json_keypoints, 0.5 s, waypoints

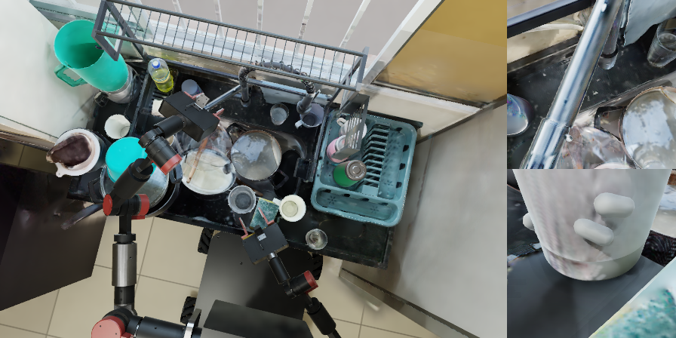R 356 97 39, 72 62 -33, 65 -76 0, 70. L 653 288 330, 59 -27 -76, -42 -91 0, 70. Camera 365 88 1422, 12 3 -99, 22 -97 0
{"right": {"points": [270.5, 22.4, 78.5, 326.9, 130.6, 39.4, 385.8, 62.5, 39.4]}, "left": {"points": [582.6, 320.9, 421.4, 633.9, 247.2, 329.9, 672.0, 328.7, 329.9]}}

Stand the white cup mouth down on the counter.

{"right": {"points": [288.3, 41.0, 68.9, 345.3, 149.2, 30.7, 404.1, 81.1, 31.4]}, "left": {"points": [584.7, 321.7, 417.7, 635.0, 248.3, 325.5, 673.6, 329.6, 325.8]}}
